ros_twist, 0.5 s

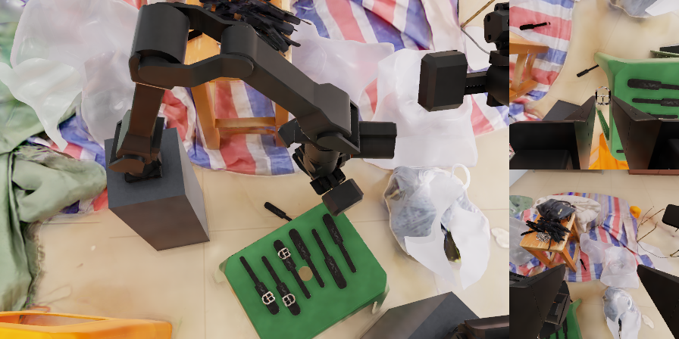R 277 -91 282, 59 48 -65, 63 -78 0, 86. L 157 28 -30, 3 -2 -100, -47 -88 1, 16. Camera -145 -42 742, 31 21 -93, 53 -85 -2

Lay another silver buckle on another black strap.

right_twist: {linear: {x: 0.000, y: 0.000, z: 0.000}, angular: {x: 0.00, y: 0.00, z: 0.00}}
right_gripper: {position: 0.086}
left_twist: {linear: {x: -0.185, y: -0.042, z: -0.048}, angular: {x: -0.01, y: -0.07, z: -0.07}}
left_gripper: {position: 0.013}
